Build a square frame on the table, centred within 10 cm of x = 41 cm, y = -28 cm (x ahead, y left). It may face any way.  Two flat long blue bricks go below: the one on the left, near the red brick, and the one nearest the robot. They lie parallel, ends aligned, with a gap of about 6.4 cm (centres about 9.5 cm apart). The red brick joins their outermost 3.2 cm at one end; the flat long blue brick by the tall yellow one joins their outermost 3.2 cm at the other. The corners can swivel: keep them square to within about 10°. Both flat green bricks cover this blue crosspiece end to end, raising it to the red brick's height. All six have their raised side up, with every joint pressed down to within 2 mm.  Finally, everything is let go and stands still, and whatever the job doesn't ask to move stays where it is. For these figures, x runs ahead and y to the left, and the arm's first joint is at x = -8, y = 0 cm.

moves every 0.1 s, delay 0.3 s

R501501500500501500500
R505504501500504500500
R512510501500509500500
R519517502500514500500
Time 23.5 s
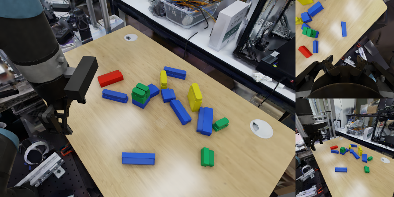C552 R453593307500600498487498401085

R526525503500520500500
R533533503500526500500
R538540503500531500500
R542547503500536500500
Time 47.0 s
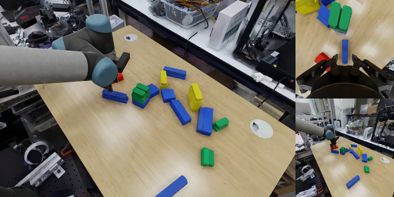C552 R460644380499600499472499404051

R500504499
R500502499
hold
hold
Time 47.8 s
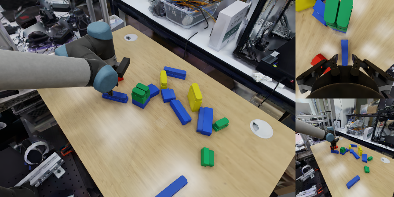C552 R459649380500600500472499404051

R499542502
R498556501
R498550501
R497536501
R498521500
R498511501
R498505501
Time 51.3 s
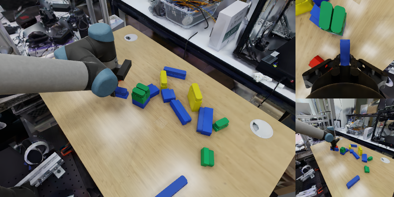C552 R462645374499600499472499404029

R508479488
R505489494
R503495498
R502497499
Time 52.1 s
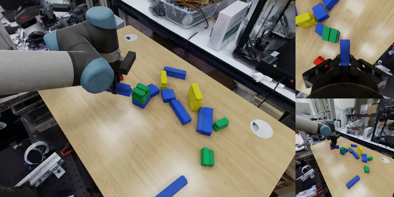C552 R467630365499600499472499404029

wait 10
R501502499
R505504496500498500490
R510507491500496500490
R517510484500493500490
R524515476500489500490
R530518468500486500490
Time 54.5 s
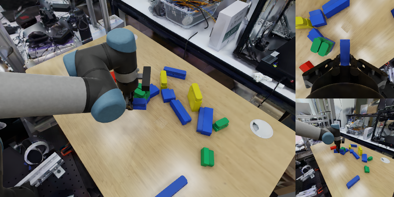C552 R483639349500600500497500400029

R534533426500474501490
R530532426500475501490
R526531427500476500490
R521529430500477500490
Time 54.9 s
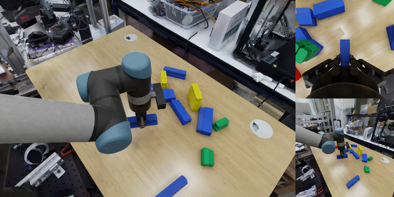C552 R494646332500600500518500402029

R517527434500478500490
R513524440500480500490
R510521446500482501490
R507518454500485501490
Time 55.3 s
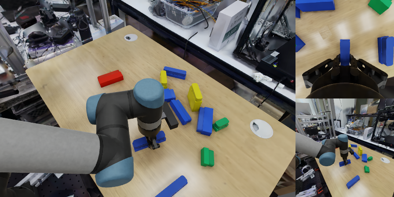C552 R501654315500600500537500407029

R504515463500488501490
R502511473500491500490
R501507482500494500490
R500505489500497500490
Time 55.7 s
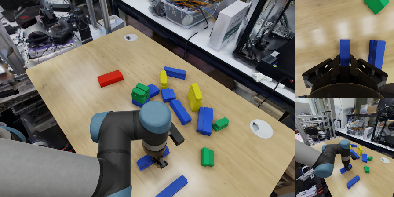C552 R505659302500600500551500414029

R499503494
R499502497
R498502498
R498501499
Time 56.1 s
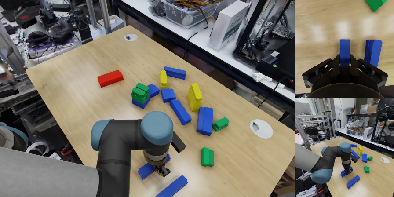C552 R505660298500600500556500417029

R498501499
hold
hold
hold
hold
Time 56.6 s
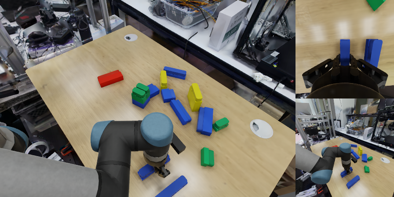C552 R505661297500600500556500417029

hold
R502503500
R502507499
R502507499500499500522
R502507499500499500522
R501505499500499500522
R501503500500500500522
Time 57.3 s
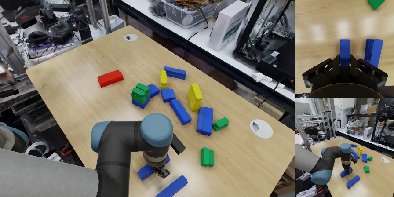C552 R505661297500600500556500417029

R500502500500500500520
R500502500500500500505
hold
hold
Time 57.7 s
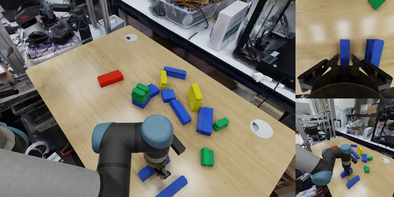C552 R505662297500600500557500418048

hold
hold
hold
hold
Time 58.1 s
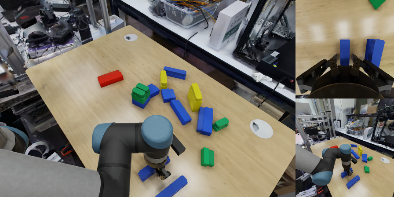C552 R505663297500600500557500418051

hold
R500481500
R500463500
R495448510500500500533
R490438519500500500533
R485433528500500500533
R481431534500500500533
R479430537500500499523
R478430539500500499508
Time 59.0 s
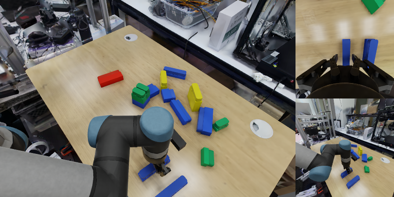C552 R504654298500600500557500418057

R478430539
R478430540
R483445531
R488461521
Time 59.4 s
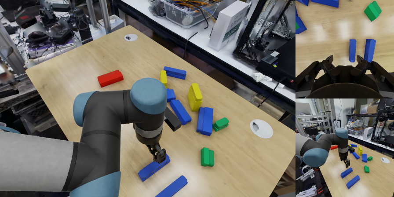C552 R499638306499600500557500418084

R493476512
R497486506
R499491503
R500493502
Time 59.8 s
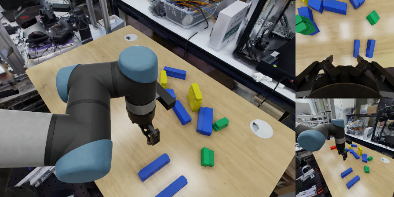C552 R494626314499600500557500418085

R500494502
R500496501
R500498500
hold
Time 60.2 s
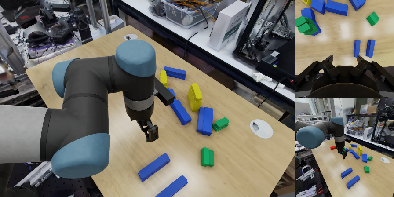C552 R494623315500600500557500418085

hold
hold
hold
hold
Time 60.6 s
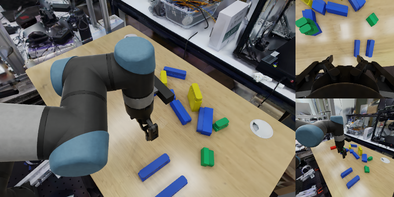C552 R494622315500600500557500418085

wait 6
R499503508500497500500
R497508528500488500500
R491515558500474500500
R481523594500459500500
R466531627500444500500
R470526608500453500500
R453532626500444500500
R462524594500459500500
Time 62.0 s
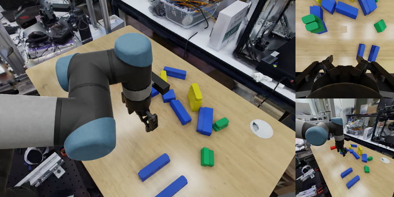C552 R492626327500600500571500429085

R442531612500450500500
R422537625500442500500
R432531602500452500500
R416535608501448500500
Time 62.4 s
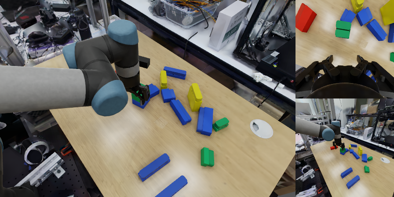C552 R482633354500600500594500465085

R436525577501462500500
R426528578501460499500
R425528572501462499500
R433524561500467499500
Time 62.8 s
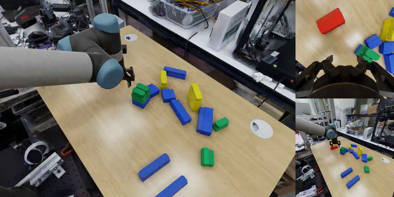C552 R464642379499600499600501507085

R450517544500476500500
R468510528500485500500
R483504516500492500500
R492501509501496500500
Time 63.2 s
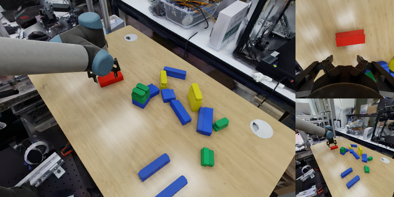C552 R447648395500600500593500537085

R497500506
R499499504
R500499503
R500499502
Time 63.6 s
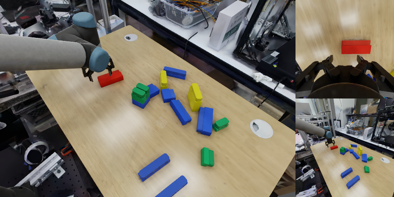C552 R441650400500600499589500545085

hold
hold
hold
hold
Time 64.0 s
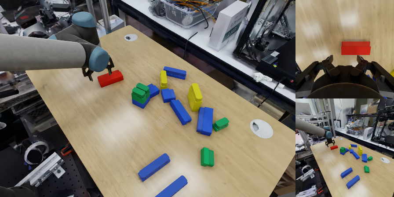C552 R441650401500600500589500546085

R501504498
R502508496
R502512495
R503515493
R503517492
R503518491
R502519491
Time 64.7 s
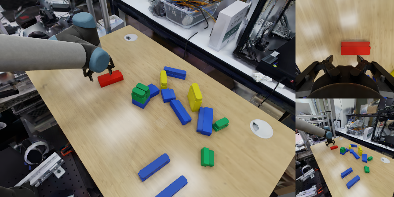C552 R441651401500600501589500546085

R502519491
R501519492
R501518494
R500518495
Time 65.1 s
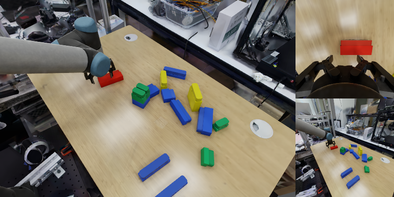C552 R442655399500600501589499546085

R500517496
R500514496
R500511496
R501508493
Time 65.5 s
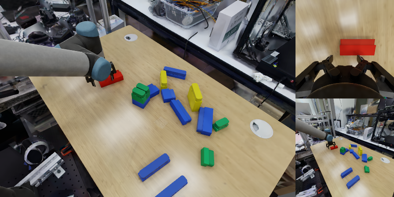C552 R443658399500600501589499546085

R501507490
R502506488
R503505486
R504504486
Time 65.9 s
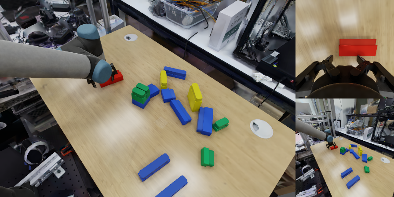C552 R443660398500600501589499546085

R504503486
R504503487
R503504488
R502506490
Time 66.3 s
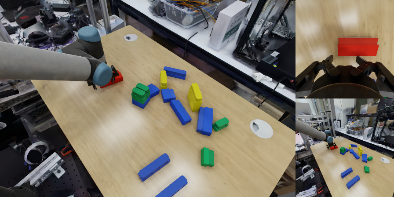C552 R444662396500600501589500546085

R501507492
R501509494
R500510495
R499509496
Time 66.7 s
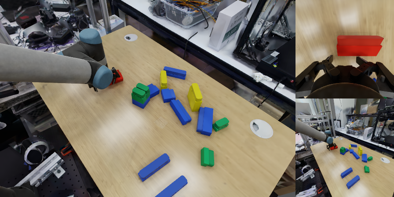C552 R445663394500600501589500546085

R499507496
R499483497
R499459497
R506448509
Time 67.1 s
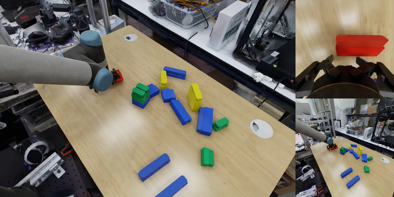C552 R445664393500600501589499546085

R514443521
R522445533
R526448541
R521461533500522500466
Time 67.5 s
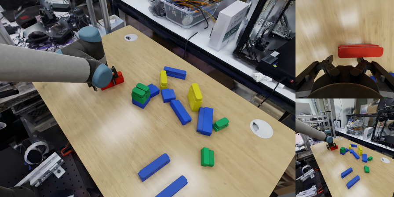C552 R446658394500600500589500546085

R514474524499545500466
R508485513499566500466
R503492507499580500490
R501496503500588500477
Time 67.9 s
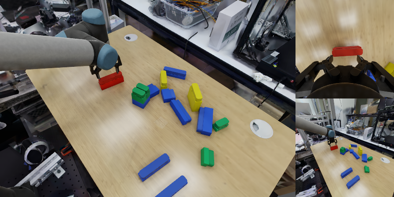C552 R451647402500600500591500542085

R500498501500591500492
R500498500500594500500
R500499500500596500500
R500499500500576500500
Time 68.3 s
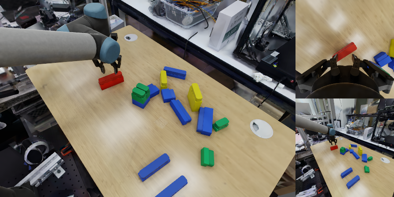C552 R452644404500600500599500484050

R500499500500556500500
R500499500500537500500
R500499500500520500500
R500499500500510500500
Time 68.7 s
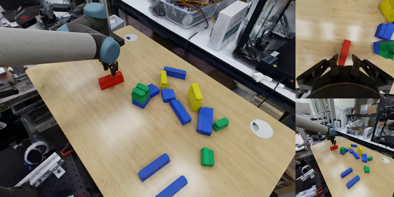C552 R452644404500600500566500425051

R500499500500505500500
hold
hold
hold
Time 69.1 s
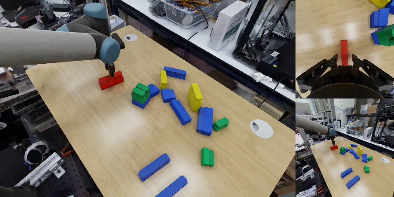C552 R452644404500600500547500412051

hold
hold
R499516501500497500500
R497547501500495500500
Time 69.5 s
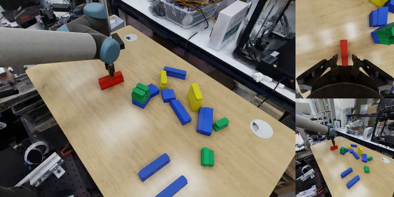C552 R452644404500600500545500411051

R496563501500493500500
R496558500500494500500
R496543499500496500500
R497526499
R497515499
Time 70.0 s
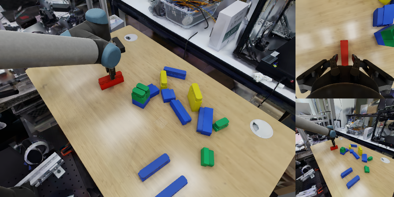C552 R452651405500600500548500412051

R498509499
R498506499
R498504499
R499503499
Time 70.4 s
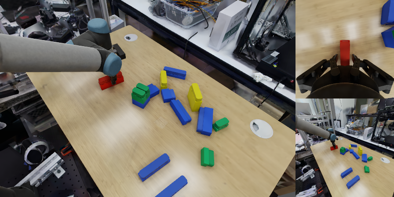C552 R452659405500600501550500413051

R499501499
hold
hold
hold
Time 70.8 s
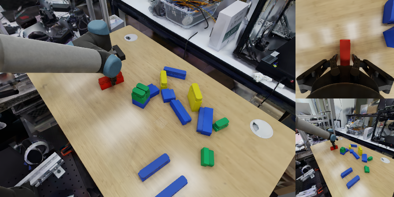C552 R451660405500600500550500414051

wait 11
R501499501500500500460
R501499501500500500460
R500500501500500500460
R500500500
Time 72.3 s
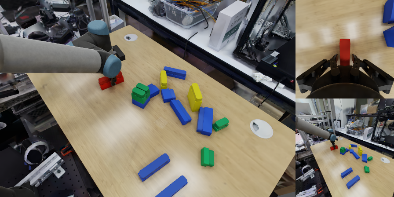C552 R451660404500600500550500414051

R500501500500500500460
R500501500500500500471
R500501500500500500471
R500501500500500500471
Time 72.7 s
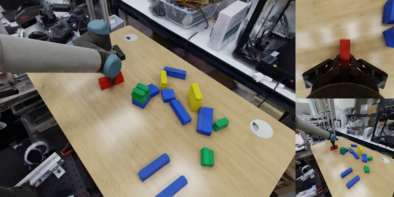C552 R451660405500600500550500414029

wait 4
R500486500
R500471500
R504454489
R508442478
R512434468
R515430460
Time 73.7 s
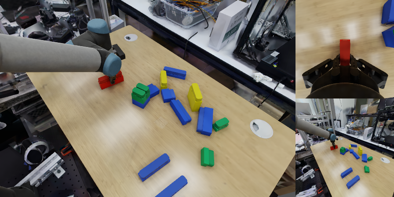C552 R451658405500600500550500414029

R516429456
R516429454
R512446464
R507463474
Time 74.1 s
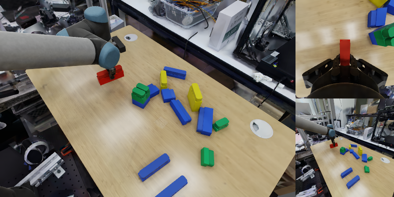C552 R454643399500600500550500414029

R504478485
R502488492
R501493496
R500495498
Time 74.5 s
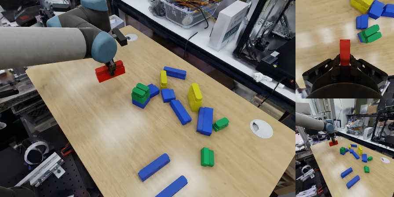C552 R458630390500600500550500414029

R500497499
R500498499
hold
hold
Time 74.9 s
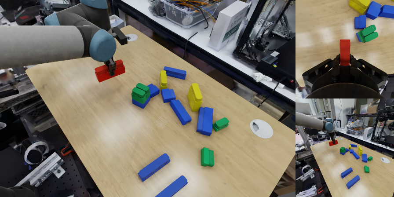C552 R458628389500600500550500414029

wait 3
R505502496500502500490
R519505483500508500490
R540510462500518500490
R561516435500529500490
R580521406500540500490
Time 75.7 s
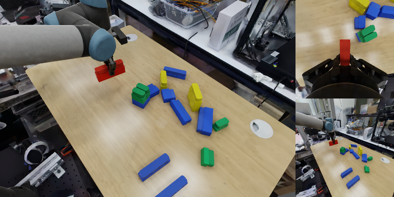C552 R458627388500600500550500413029

R566518419500535500490
R572522398500542500490
R572525378500548500490
R556521399500540500490
